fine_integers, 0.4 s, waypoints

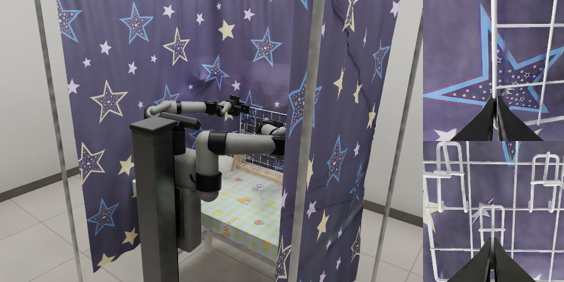R 638 -148 305, 95 -12 -28, 13 99 1, 2. L 694 87 368, 95 -23 -20, -20 4 -98, 4. Base. Camera -954 -838 857, 77 53 -34, 57 -82 0
63849,-14850,30454,1203,18493,-826,222,69367,8701,36825,-12207,15506,-12666,352,0,0,0

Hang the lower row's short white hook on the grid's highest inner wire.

63859,-14839,30392,1231,18434,-834,2214,69371,8703,36810,-12225,15511,-12663,2762,-12,7,1
